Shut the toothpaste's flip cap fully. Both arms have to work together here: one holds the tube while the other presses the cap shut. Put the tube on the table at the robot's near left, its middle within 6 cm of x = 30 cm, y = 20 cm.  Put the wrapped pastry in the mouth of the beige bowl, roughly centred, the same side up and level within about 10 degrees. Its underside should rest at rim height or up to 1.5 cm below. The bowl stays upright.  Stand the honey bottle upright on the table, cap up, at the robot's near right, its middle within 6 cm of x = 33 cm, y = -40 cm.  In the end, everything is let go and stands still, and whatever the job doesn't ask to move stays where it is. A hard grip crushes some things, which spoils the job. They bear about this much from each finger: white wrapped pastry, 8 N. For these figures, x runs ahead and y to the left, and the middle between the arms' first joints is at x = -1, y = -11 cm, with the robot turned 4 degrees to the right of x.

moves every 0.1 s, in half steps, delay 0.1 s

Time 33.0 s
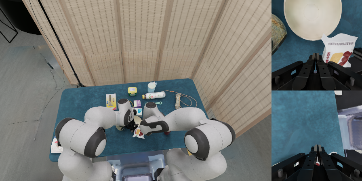C554 R519797357496597477484476404002e572654303 L491796362519594473596476483001e442655304

R482500542 L488498541
R482500542 L488498541
R482500542 L488498541
R480502542 L488500541
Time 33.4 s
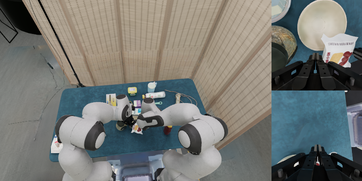C554 R516797365496597477484476404002e570656309 L488796370519594473596476483001e439657309

R481502544 L488500541
R481502544 L488502541
R481502544 L488500541
R482508536 L490508535
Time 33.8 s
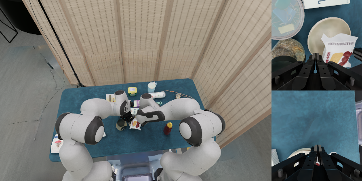C554 R512797375496597476484476404002e573661318 L485797379519594473596476483001e437660315

R485514533 L491512529
R490516517 L499514514
R495514506 L502512502
R498506500 L506504497
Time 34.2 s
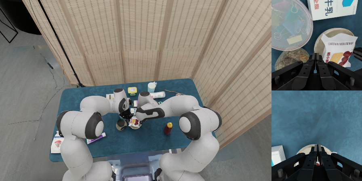C554 R511800378496597476484476404002e574664323 L484800382519594472596476483001e436662318

L504500498
R496498502
R496498500
R496498500
R496498500
R496498500
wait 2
R502498498 L498500500
R508498499 L492500501
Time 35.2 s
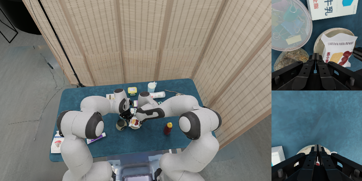C554 R511800377496597476484476404002e574664323 L484800382518594472596476483001e436662318

R512498499 L486498503
R516496498 L481494504
R524466504 L470462515
R531434511 L461432524
